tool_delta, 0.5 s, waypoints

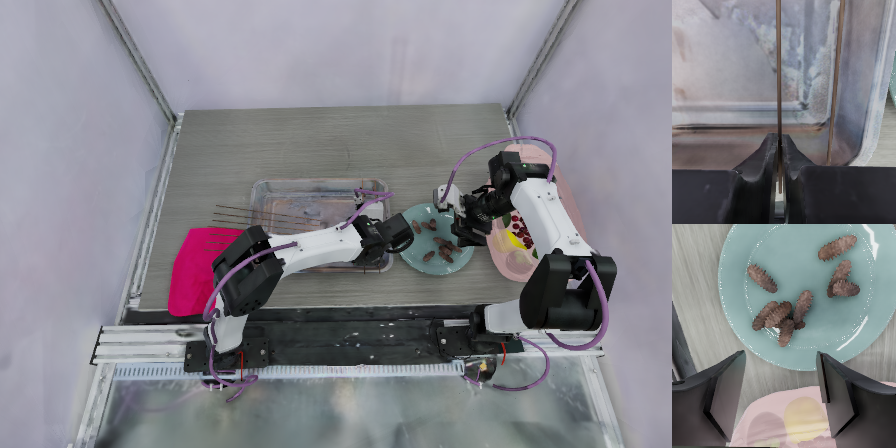R 293 815 409, -49 87 5, 11 0 99, 60. L 61 886 376, 0 88 48, 100 1 -1, 2. Camera 941, -1 88 47, 100 1 0

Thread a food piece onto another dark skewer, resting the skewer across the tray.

R499499500500499500501 L502499501501501500498
